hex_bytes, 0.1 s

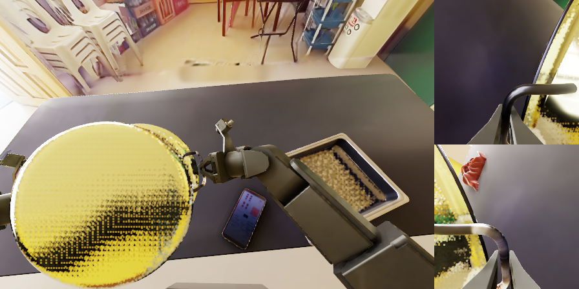R -50 399 187, -81 56 16, 56 67 48, 12. L -339 385 124, 66 57 48, 72 -66 -21, 7. Camera 564, -2 84 55, 100 3 0

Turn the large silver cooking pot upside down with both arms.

7AB83E89D7EA7958C6FFF7DC7448337E874E768FFF
